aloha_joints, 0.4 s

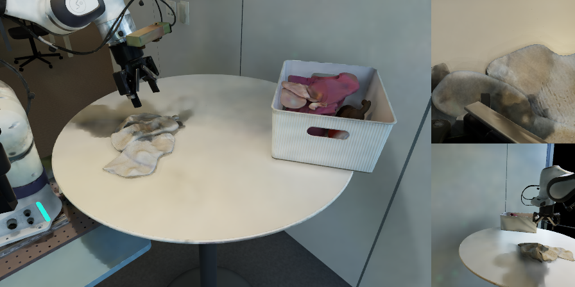R joints -4 -48 -6 -159 -25 121 -114, 333 -125 146, 13 -30 -94, -90 -44 2, 85. Camera -57 -857 544, 54 63 -55, 76 -66 0
[-0.079, -0.834, -0.096, -2.775, -0.430, 2.120, -1.991, 0.97]

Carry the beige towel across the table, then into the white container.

[-0.063, -0.918, -0.076, -2.858, -0.428, 2.135, -1.971, 0.96]
